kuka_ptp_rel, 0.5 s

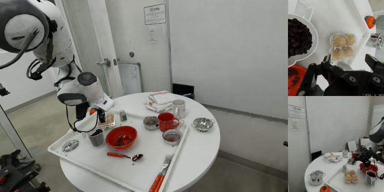R joints -28 49 42 -122 42 188 -2, 619 144 118, 37 40 -83, 58 60 55, 85. Camera 133 -521 583, 72 53 -44, 54 -83 -13

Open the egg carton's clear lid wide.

PTP_REL {A1 0.12, A2 -0.30, A3 -0.05, A4 -0.15, A5 0.06, A6 -0.04, A7 0.19}
